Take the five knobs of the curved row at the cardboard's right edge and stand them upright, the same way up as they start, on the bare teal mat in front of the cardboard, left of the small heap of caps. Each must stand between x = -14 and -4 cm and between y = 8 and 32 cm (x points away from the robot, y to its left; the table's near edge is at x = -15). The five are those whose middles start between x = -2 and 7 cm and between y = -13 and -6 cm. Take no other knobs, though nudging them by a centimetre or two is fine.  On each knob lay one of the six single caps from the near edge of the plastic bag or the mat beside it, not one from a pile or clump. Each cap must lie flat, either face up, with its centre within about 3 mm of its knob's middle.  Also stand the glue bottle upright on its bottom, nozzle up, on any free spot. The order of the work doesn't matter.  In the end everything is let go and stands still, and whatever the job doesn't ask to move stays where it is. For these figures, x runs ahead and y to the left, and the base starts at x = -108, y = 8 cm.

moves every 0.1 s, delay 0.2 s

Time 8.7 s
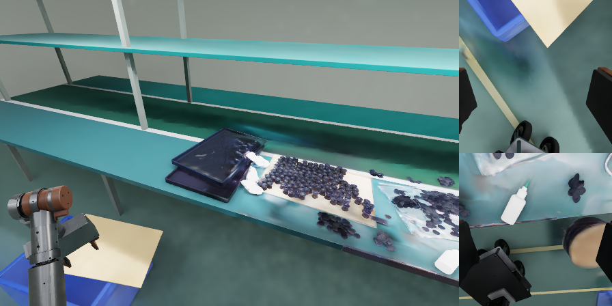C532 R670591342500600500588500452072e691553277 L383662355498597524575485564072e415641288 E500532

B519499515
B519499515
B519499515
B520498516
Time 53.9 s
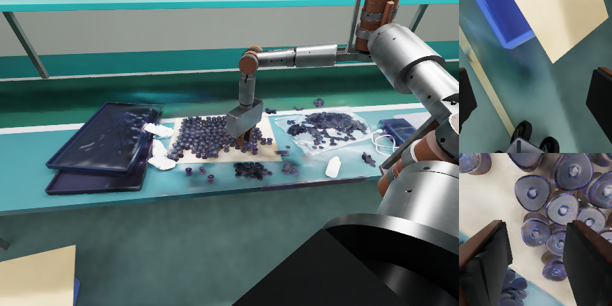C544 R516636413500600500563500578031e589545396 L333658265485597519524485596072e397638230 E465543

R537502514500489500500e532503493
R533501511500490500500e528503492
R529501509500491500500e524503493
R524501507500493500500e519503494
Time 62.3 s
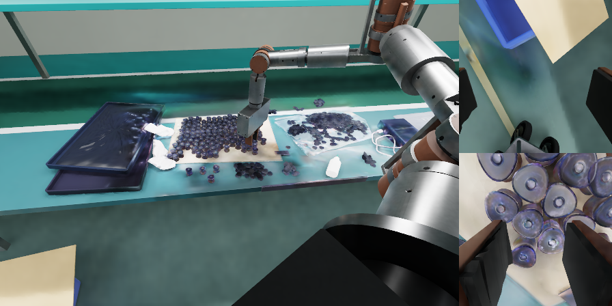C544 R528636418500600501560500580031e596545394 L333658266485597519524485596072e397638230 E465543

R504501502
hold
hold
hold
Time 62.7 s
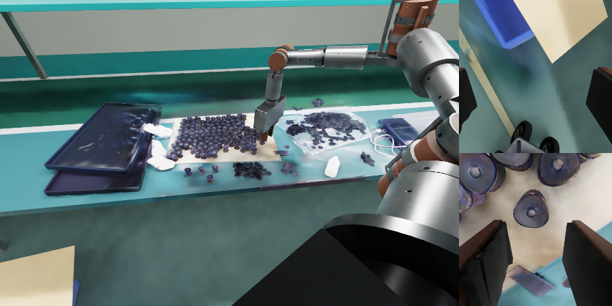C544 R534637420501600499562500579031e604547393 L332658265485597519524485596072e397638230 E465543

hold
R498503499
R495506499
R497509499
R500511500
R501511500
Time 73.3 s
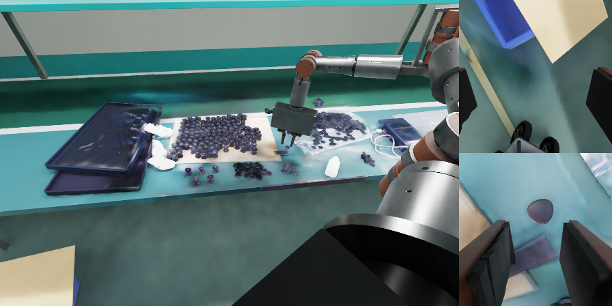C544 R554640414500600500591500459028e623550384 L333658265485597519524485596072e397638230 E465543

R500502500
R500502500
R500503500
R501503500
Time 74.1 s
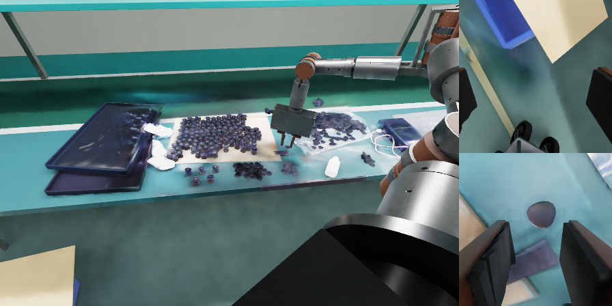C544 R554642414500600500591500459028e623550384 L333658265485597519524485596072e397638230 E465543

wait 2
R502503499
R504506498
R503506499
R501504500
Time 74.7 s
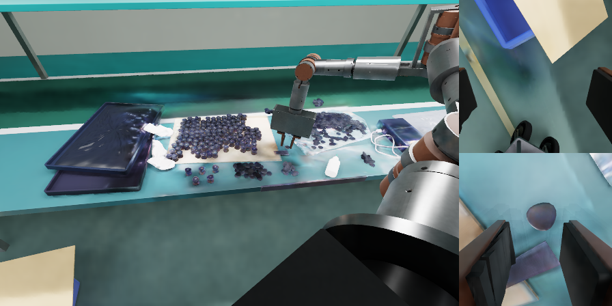C544 R555643414500600500591500459028e623550384 L333658265485597519524485596072e397638230 E465543

R500503500
R500503500
R500503500
R500503500
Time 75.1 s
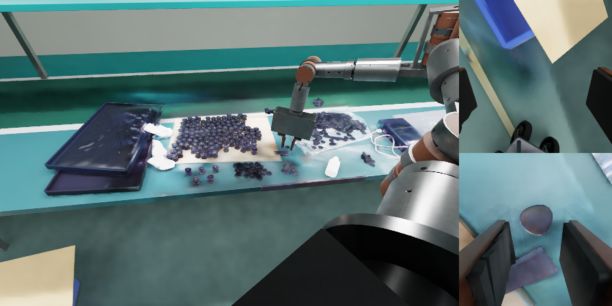C544 R555644414500600500591500459028e623550384 L333658265485597519524485596072e397638230 E465543

R500502500500500500486
R500501500500500500486
R500500500500500500495
R500500500500500500495
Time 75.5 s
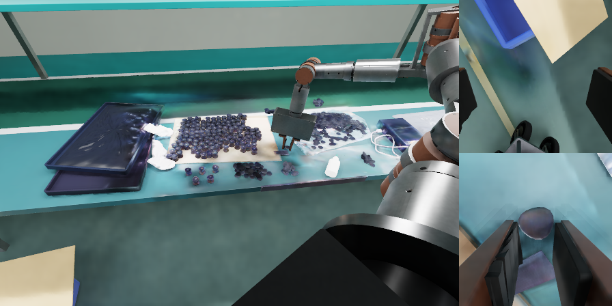C544 R555645414500600500591500459019e623551384 L333658265485597519524485596072e397638230 E465543

R500500500500500500495
R500494500500500500505
R500489500
R499487500
R499486500
R499485501
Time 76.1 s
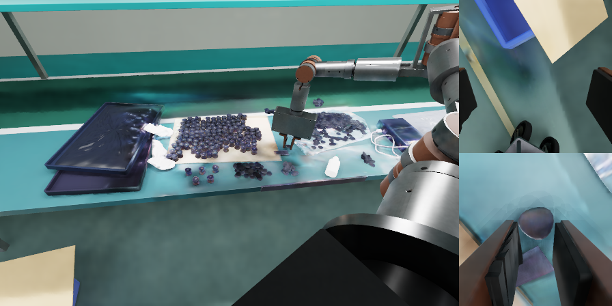C544 R556642414501600499591499459019e624550384 L333658265485597519524485596072e397638230 E465543

R500486501
R500487500
R499493500
R499498501
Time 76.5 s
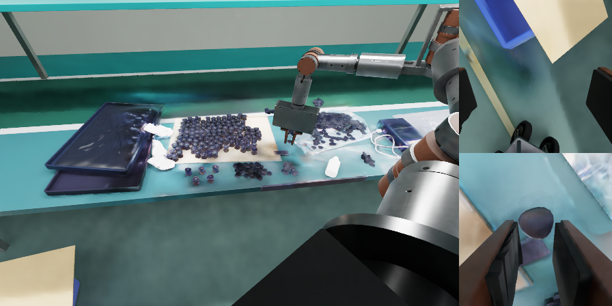C544 R556636414501600500591499459019e624550383 L333658265485597519524485596072e397638230 E465543

hold
hold
R496500500e497500502
R483499500500497500500e487498508
R467497501500493500500e473496515
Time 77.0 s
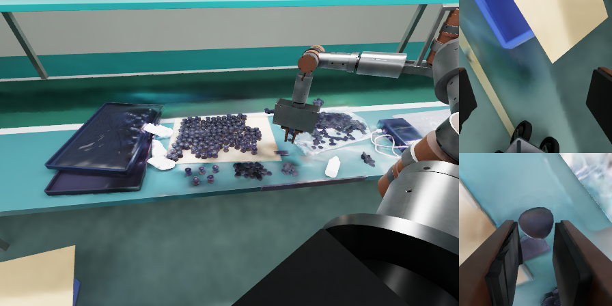C544 R555636414500600500591500459019e622549384 L333658265485597519524485596072e397638230 E465543

R452497499500490500500e460494520
R440497495500487500500e449492522
R429497490500485500500e437491522
R421497482500484500500e429492518
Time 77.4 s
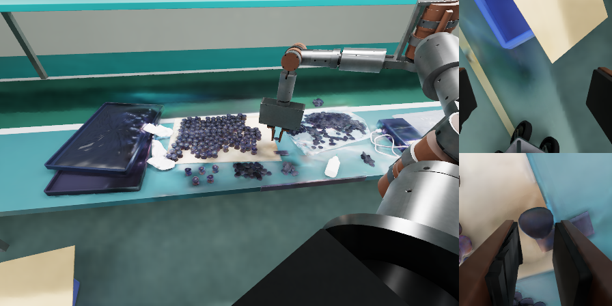C544 R536634413500600500596500472019e607547390 L333658265485597519524485596072e397638230 E465543

R417497474501483500500e423492513
R417499466501482500500e420492506
R419499459500483500500e420493499
R425500454500484499500e423495492
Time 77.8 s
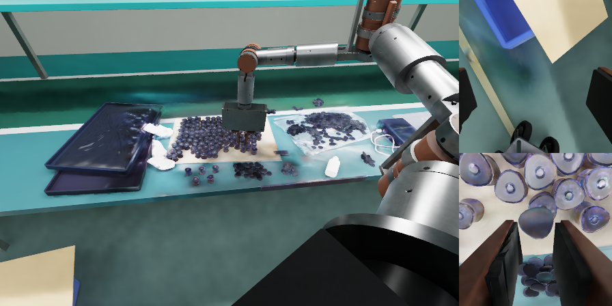C544 R501633403500600500600500497019e577544396 L333658265485597519524485596072e397638230 E465543

R433501451500484499500e430497487
R443502452500486500500e440497484
R457502458500489500500e454498484
R468501466500491500500e465499486
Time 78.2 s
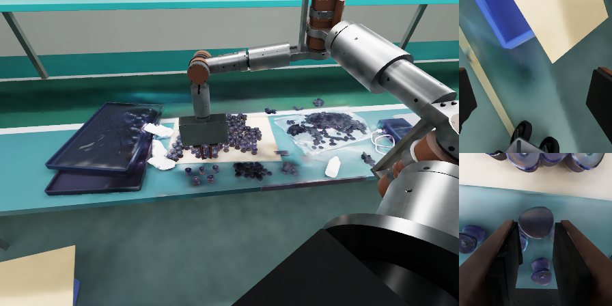C544 R472633383500600500598500519019e549542392 L332658265485597519524485596072e397638230 E465543

R482501480500495500500e480499491
R494500493e493499497
hold
hold
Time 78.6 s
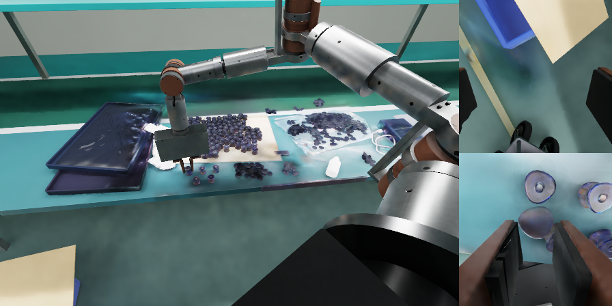C544 R464634374500600500596500527019e537542388 L333658265485597519524485596072e397638230 E465543

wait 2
R499503504
R499506508
R500507508
R500506507
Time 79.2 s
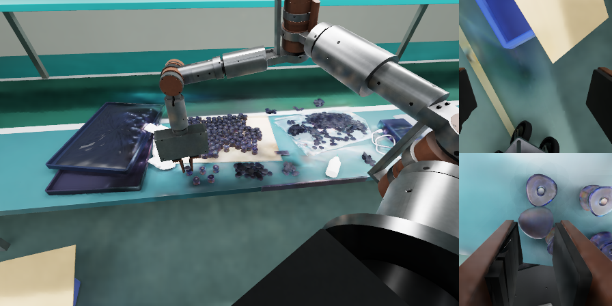C544 R464634375500600500596500527019e537542388 L333658265485597519524485596072e397638230 E465543

R499505506
R499504505
R500505502
R501506501
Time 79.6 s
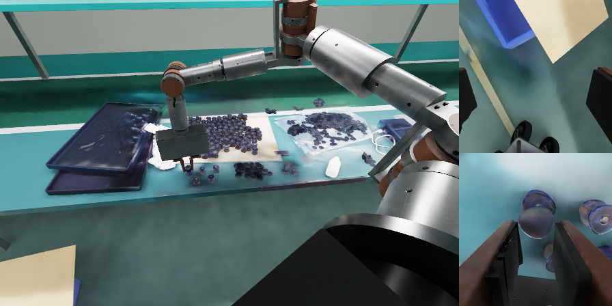C544 R463637378500600500596500527019e537544388 L333658265485597519524485596072e397638230 E465543

R500505500
R500503500
R500503500
R500502500500500500514
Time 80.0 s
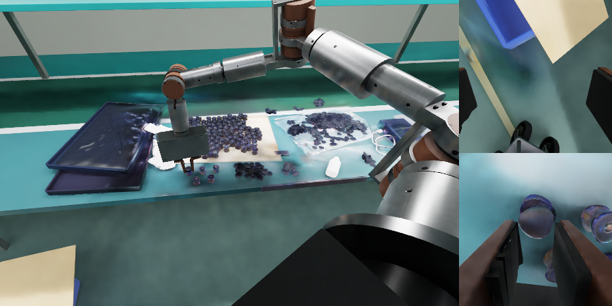C544 R463638378500600500596500527019e537545388 L333658265485597519524485596072e397638230 E465543

R500501500500500500509
hold
hold
hold
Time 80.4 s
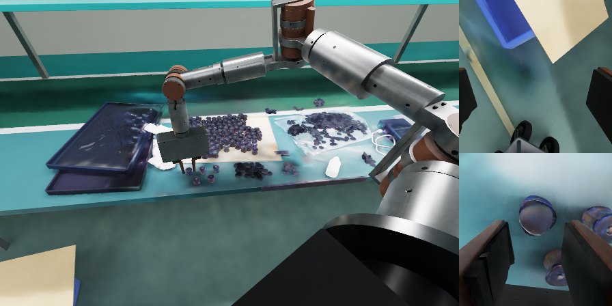C544 R463639378500600500596500527028e537545388 L333658265485597519524485596072e397638230 E465543

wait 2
R500494500
R500488500
R500486500
R500491500
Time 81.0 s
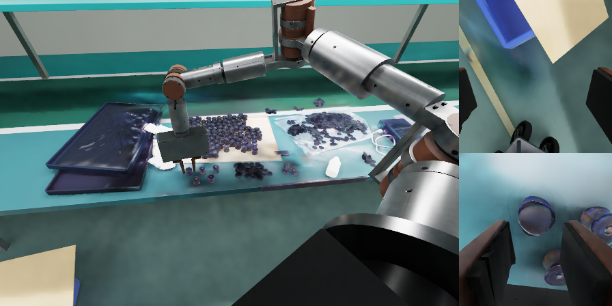C544 R464637378500600500596500527028e537544388 L333658265485597519524485596072e397638230 E465543

R499497500
hold
hold
hold
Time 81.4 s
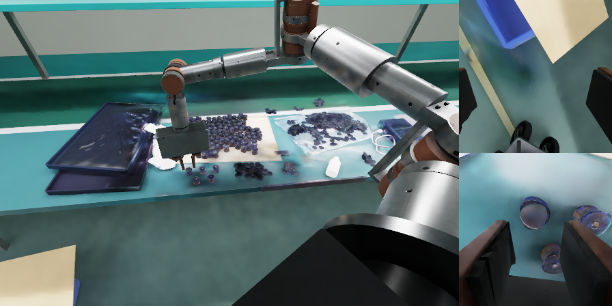C544 R464635379500600500596500527028e539543389 L333658265485597519524485596072e397638230 E465543

R503500503e504500502
R511499512e512500506
R522498523500499500500e524501510
R532498533500498500500e535501513
R543497541500497500500e546501515
R553497544500497500500e556502514
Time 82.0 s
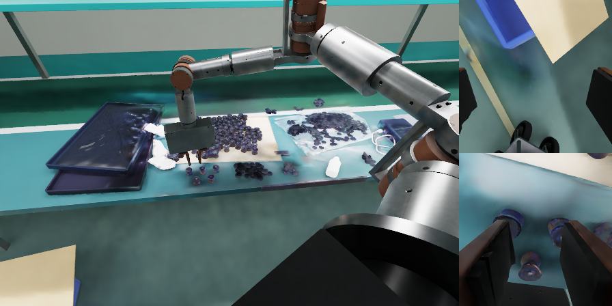C544 R472634387500600500596500529028e548543392 L333658265485597519524485596072e397638230 E465543

R564498546500498500500e565503512
R573498546500498500500e572504507
R581498542500497501500e578505501
R586499536500497501500e581507494
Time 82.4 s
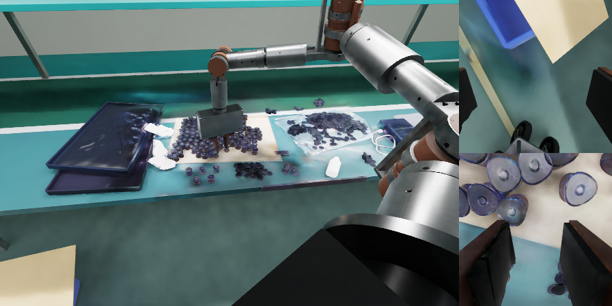C544 R499633406501600500594499535028e573545396 L333658265485597519524485596072e397638230 E465543

R590501529500497500500e580508486
R591502521500497500500e578509479
R590502512500497500500e576510472
R586502504500498500500e570510466
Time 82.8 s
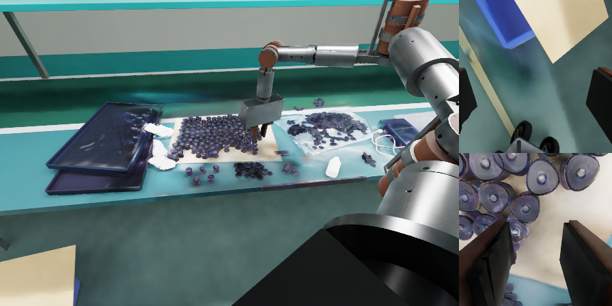C544 R536634419500600500591500542028e606547391 L333658265485597519524485596072e397638230 E465543

R581503498500498500500e563509462
R572504493500497501500e554509461
R565504489500498500500e547509461
R554504487499499499500e536507465
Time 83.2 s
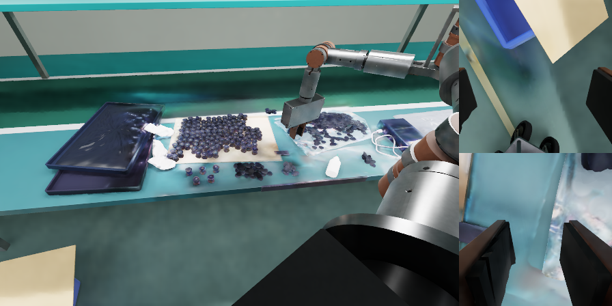C544 R570634419499600500588500547028e632551377 L333658265485597519524485596072e397638230 E465543

R543503488499499500500e529506469
R530502491e521505476
R517501494500500500500e512503486
R506500498e505501494
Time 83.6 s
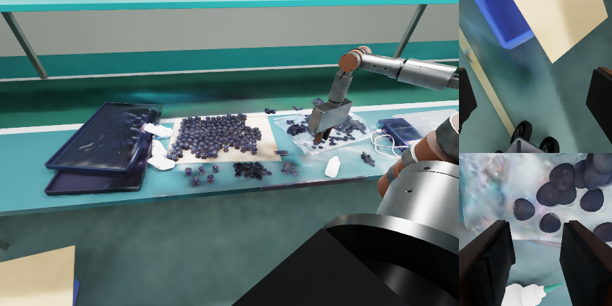C544 R589636414500600499588500548028e645554365 L333658265485597519524485596072e397638230 E465543

hold
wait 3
R500503500
R500506500
R500507500
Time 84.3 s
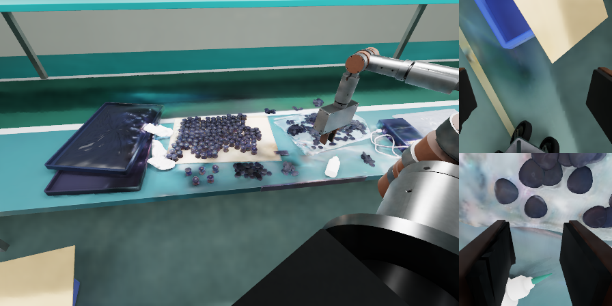C544 R591636413500600499588500548028e647554362 L333658265485597519524485596072e397638230 E465543

R500506499
R500505499
R500505500
R500504500
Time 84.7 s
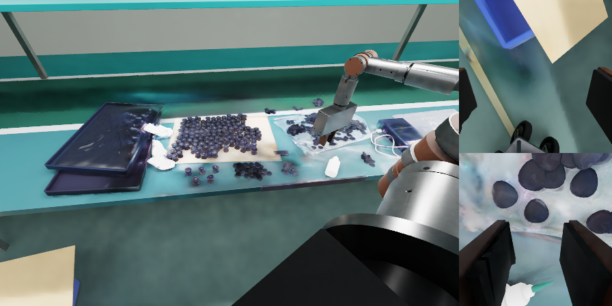C544 R591638413500600500587500549028e647554363 L333658265485597519524485596072e397638230 E465543

R500504500
R500504500
R500503500
R500503500
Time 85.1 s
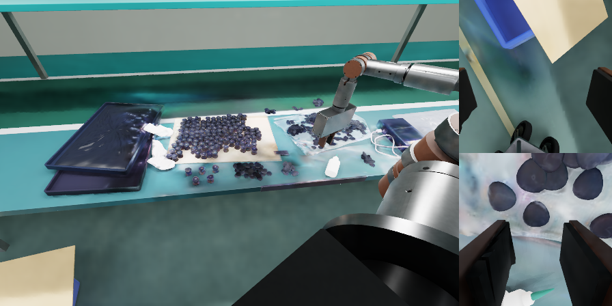C544 R591640413500600500587500549028e647554363 L333658265485597519524485596072e397638230 E465543

R500503500
hold
R500502500
R500502500
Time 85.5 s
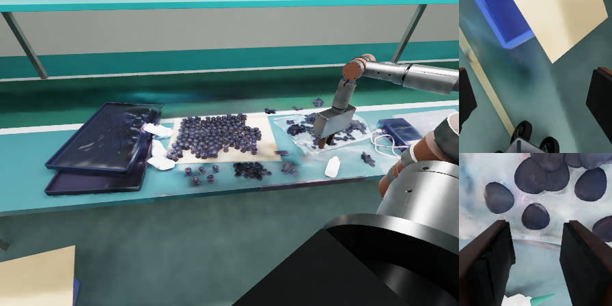C544 R591641413501600500587500549028e647554363 L333658265485597519524485596072e397638230 E465543

R500502500
R500503500
R500503499
R500502499
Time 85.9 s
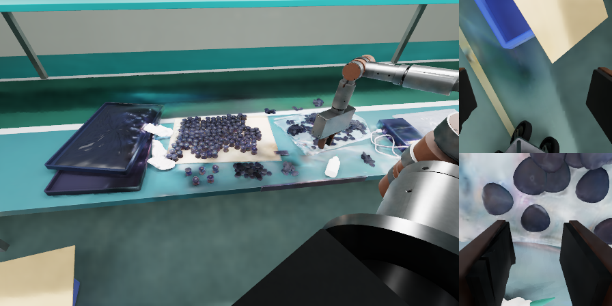C544 R591642414500600500587500549028e647553363 L333658265485597519524485596072e397638230 E465543

R500502500
R500503500
hold
hold
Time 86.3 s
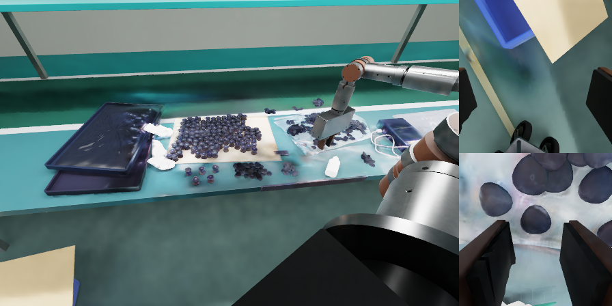C544 R591643413500600500587500549028e647553363 L333658265485597519524485596072e397638230 E465543

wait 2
R500502499
R500504498
R500504499
R500504500
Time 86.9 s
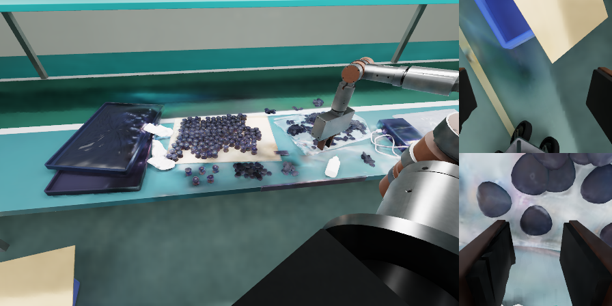C544 R591644413500600500587500548028e647553364 L333658265485597519524485596072e397638230 E465543

R500502500500500500486
R501501500500499500486
R501500500500499500494
hold
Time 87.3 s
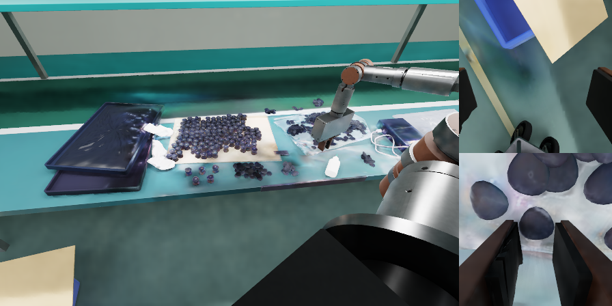C544 R591645413501600500587500549018e646553364 L333658265485597519524485596072e397638230 E465543

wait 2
R500494500500500500506
R500488500
R499487500
R499487501
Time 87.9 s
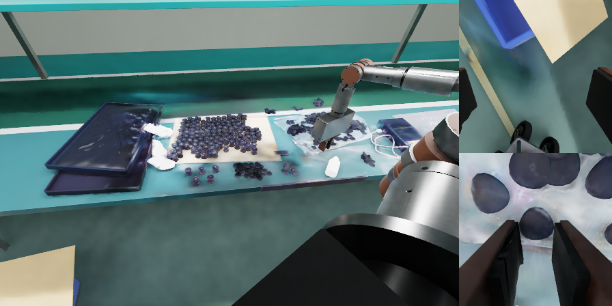C544 R591643412501600499587500549018e647553363 L333658265485597519524485596072e397638230 E465543

R500486501
R500486501
R499491501
R499497500
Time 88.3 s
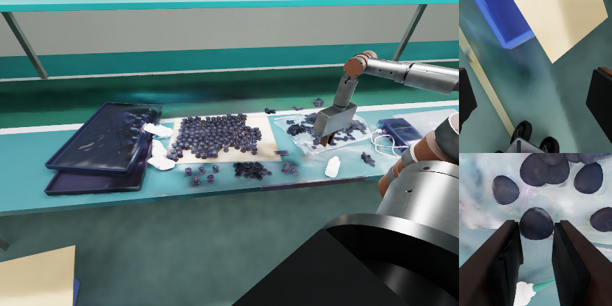C544 R591637412501600499587500549018e647554363 L333658265485597519524485596072e397638230 E465543

hold
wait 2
R497500502e499500502
R486499505501501500500e492498510
R470497508501502501500e483496520
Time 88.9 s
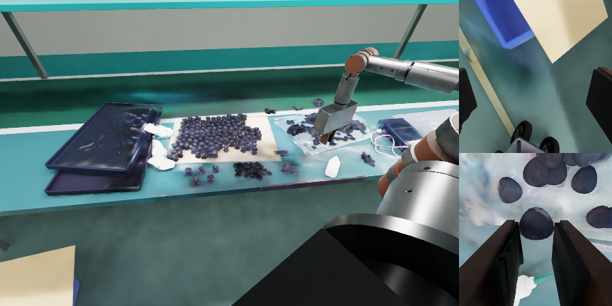C544 R590636413500600499587500549018e646554364 L333658265485597519524485596072e397638230 E465543

R456497508500502500500e473494529
R444496509500502500500e464492536
R432497506500503500500e454491540
R424496501501503500500e446490539
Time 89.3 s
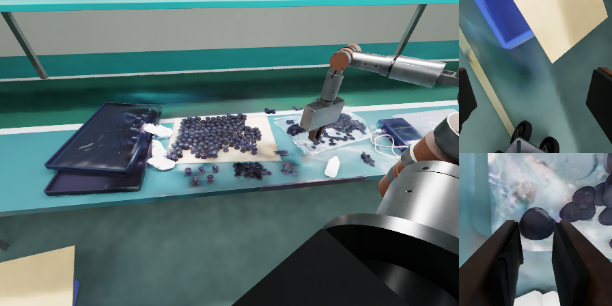C544 R573634417500600500589500545018e635552374 L333658265485597519524485596072e397638230 E465543

R415495495501503500500e437489538
R413497486500503500500e431489534
R409498477500503500500e425490529
R411498469500503500500e422491521
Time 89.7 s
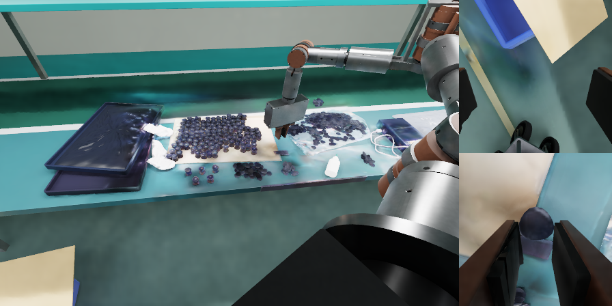C544 R537633414500600501592500539018e610548389 L333658265485597519524485596072e397638230 E465543

R415499461500503500500e422491514
R422501455500503500500e424493506
R430503451499503500500e428494500
R440504451499502499500e434495495
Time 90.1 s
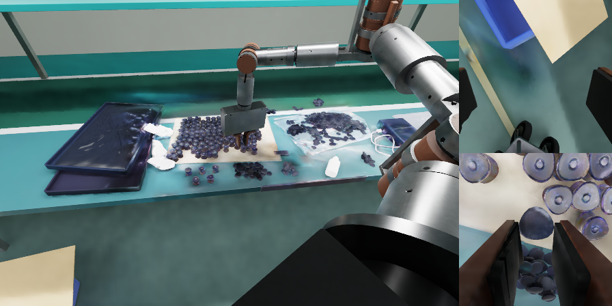C544 R501632399499600501595501531018e578544396 L333658265485597519524485596072e397638230 E465543

R451503454500502499500e443497492
R462503460e455498491
R474503470500501500500e468498492
R485502482e481499494
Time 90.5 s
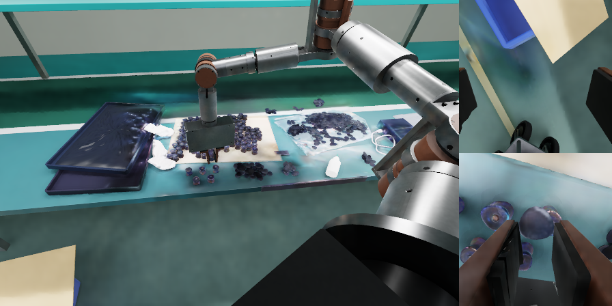C544 R479633380500600500596500528018e555542394 L333658265485597519524485596072e397638230 E465543

R495500493e492500498
hold
hold
hold
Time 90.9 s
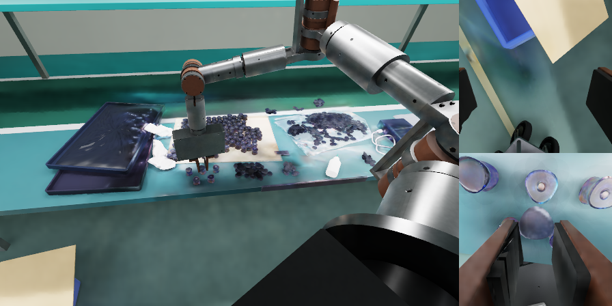C544 R476634375500600500596500527018e549542392 L333658265485597519524485596072e397638230 E465543

hold
R499504504
R499506508
R500506508
R500506507
R500505507
R500504506
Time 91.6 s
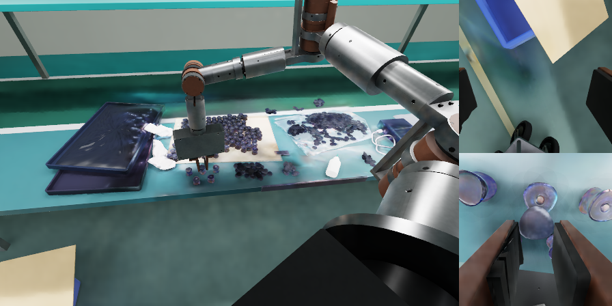C544 R475636378500600500596501527018e549543393 L333658265485597519524485596072e397638230 E465543

R500505503
R500506501
R500505500
R500504500
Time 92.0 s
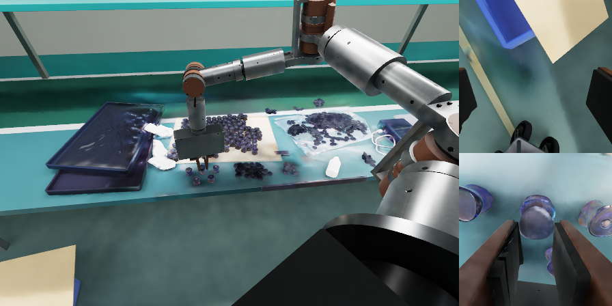C544 R475638380500600500596501526018e549545393 L333658265485597519524485596072e397638230 E465543

R500503500
R500502500500500499514
R501501500500500499509
hold
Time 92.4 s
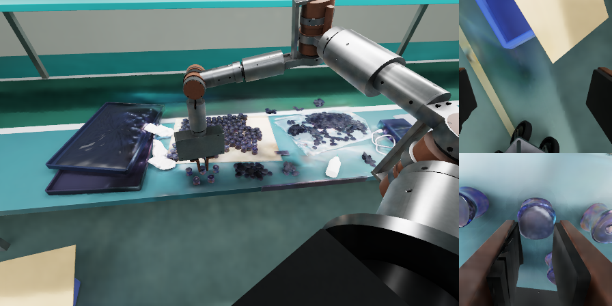C544 R475639380500600500597500526027e549545393 L333658265485597519524485596072e397638230 E465543

hold
hold
hold
hold
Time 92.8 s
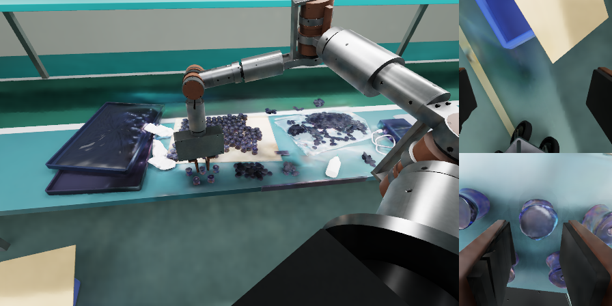C544 R475639380500600500597500526027e548545393 L333658265485597519524485596072e397638230 E465543

R500494500
R500488500
R499486500
R499491500
R499497500
hold
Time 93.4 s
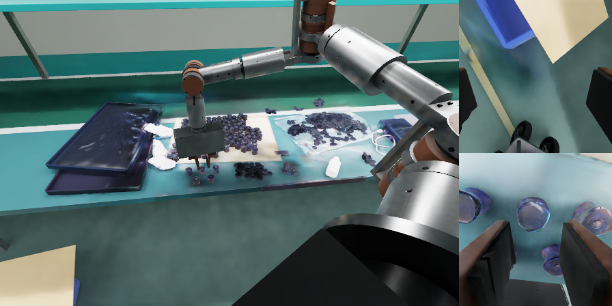C544 R476635380501600500596499526027e549544393 L333658265485597519524485596072e397638230 E465543

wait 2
R503500503e505500502
R512499512e515501504
R525498525500502501500e529501508
R537498534500504501500e542501509
